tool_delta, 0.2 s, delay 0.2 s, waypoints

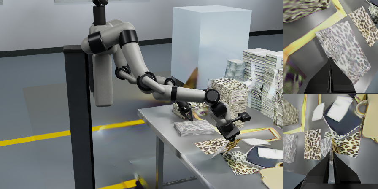R 411 712 1354, 39 84 37, 34 24 -91, 8. L 286 796 1756, 48 80 -37, -28 -26 -92, 0. Base. Camera 834, 0 34 94, 100 0 0

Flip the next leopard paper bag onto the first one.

R517488504505510481492 L501500500 B500500500
